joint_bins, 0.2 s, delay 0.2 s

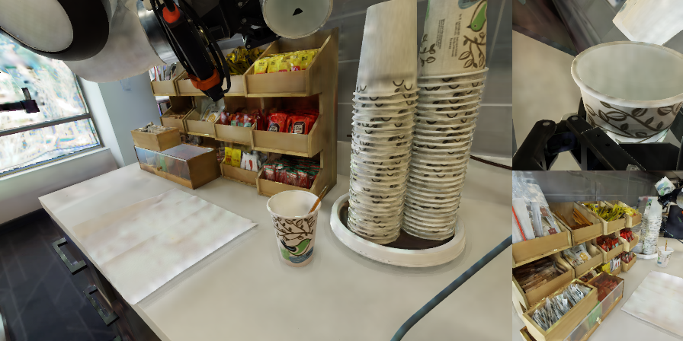R joints -42 -17 22 -134 -138 134 107, 575 -291 428, 65 -74 18, 63 39 -67, 73. Camera 213 -511 335, 66 64 -39, 66 -74 -11

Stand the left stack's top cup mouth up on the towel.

127 123 131 122 128 135 103 214
